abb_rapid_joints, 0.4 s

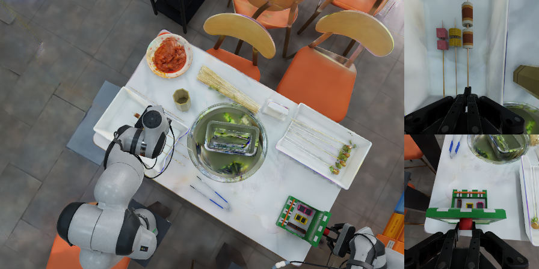R joints 2 0 -31 -134 22 117 -138, 419 -423 187, -3 42 -91, 100 9 1, 27. L joints 16 2 0 -148 1 150 -74, 427 409 95, 0 2 -100, 100 -3 0, 2. Camera 352 144 1475, 12 8 -99, 52 -85 0
T_ROB_R: MoveAbsJ [1.8,-0.3,-31.4,-133.6,22.3,117.0,-137.8], vmax, fine, tool0;
T_ROB_R: g_MoveTo 27.5;
T_ROB_L: MoveAbsJ [15.9,1.9,0.2,-148.2,1.2,150.2,-73.5], vmax, fine, tool0;
T_ROB_L: g_MoveTo 2.3;

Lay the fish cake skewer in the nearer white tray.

T_ROB_R: MoveAbsJ [2.1,-0.4,-31.1,-134.1,22.7,117.8,-137.0], vmax, fine, tool0;
T_ROB_R: g_MoveTo 25.7;
T_ROB_L: MoveAbsJ [15.1,2.8,0.8,-147.8,1.4,150.4,-73.9], vmax, fine, tool0;
T_ROB_L: g_MoveTo 0.0;
